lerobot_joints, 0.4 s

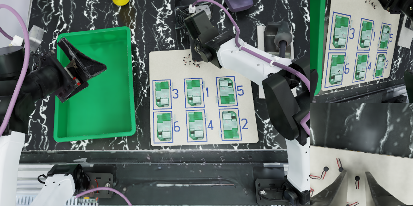R joints 33 125 87 -18 12 18, 440 -51 21, 57 11 -81, 20 -98 0, 16. L joints 4 56 60 -47 28 -36, 258 228 257, 68 -41 -61, 18 -71 68, 87. Camera 3 11 850, 29 9 -95, 4 -100 -8
{"right_j1.pos": 32.8, "right_j2.pos": 125.0, "right_j3.pos": 86.7, "right_j4.pos": -18.5, "right_j5.pos": 12.3, "right_j6.pos": 18.1, "right_grip.pos": 18, "left_j1.pos": 4.4, "left_j2.pos": 56.4, "left_j3.pos": 60.2, "left_j4.pos": -47.3, "left_j5.pos": 27.8, "left_j6.pos": -36.0, "left_grip.pos": 99}

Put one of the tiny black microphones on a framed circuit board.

{"right_j1.pos": 33.0, "right_j2.pos": 122.0, "right_j3.pos": 87.3, "right_j4.pos": -20.2, "right_j5.pos": 12.4, "right_j6.pos": 18.4, "right_grip.pos": 1, "left_j1.pos": 4.4, "left_j2.pos": 56.4, "left_j3.pos": 60.2, "left_j4.pos": -47.3, "left_j5.pos": 27.8, "left_j6.pos": -36.0, "left_grip.pos": 99}
